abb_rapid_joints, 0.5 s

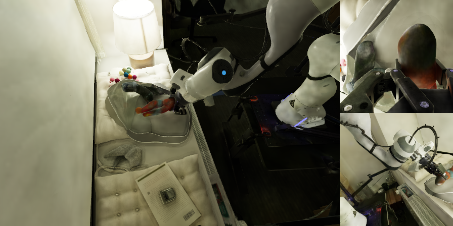R joints 21 16 -23 -132 -57 165 39, 602 -21 135, 40 -31 -87, -15 91 -39, 49. Camera 632 432 756, -3 -55 -84, -100 5 0
MoveAbsJ [20.8,15.9,-22.5,-131.6,-56.9,164.7,39.1], vmax, fine, tool0;
g_MoveTo 48.5;

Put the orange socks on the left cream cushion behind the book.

MoveAbsJ [19.3,9.7,-17.7,-132.8,-49.1,162.6,24.4], vmax, fine, tool0;
g_MoveTo 9.1;
